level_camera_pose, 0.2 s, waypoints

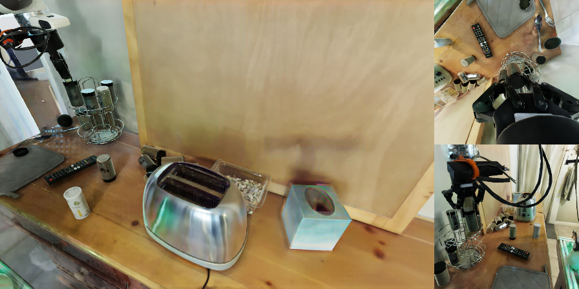R -500 276 733, 15 99 8, -56 2 83, 45. Camera 536, 3 57 82, 100 -5 0
R375569433515599508444502583045

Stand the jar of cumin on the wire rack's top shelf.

R375571433516598508444502583005
